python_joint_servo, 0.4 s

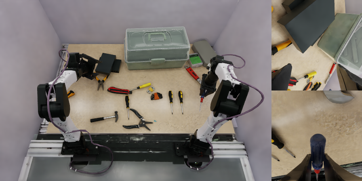R joints -15 107 80 -61 1 3, 304 -398 89, 4 -1 -100, -34 -94 0, 20. L joints 4 102 64 -5 21 -67, 461 244 128, 69 -32 -65, 56 -33 76, 82. Camera -159 14 975, 48 -1 -88, 0 -100 1
right.servo_j([-0.264, 1.865, 1.401, -1.059, 0.020, 0.048])
right.gripper.move(0.020)
left.servo_j([0.068, 1.780, 1.119, -0.083, 0.375, -1.177])
left.gripper.move(0.082)

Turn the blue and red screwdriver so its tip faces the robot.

right.servo_j([-0.216, 2.006, 1.407, -0.968, 0.029, -0.226])
right.gripper.move(0.000)
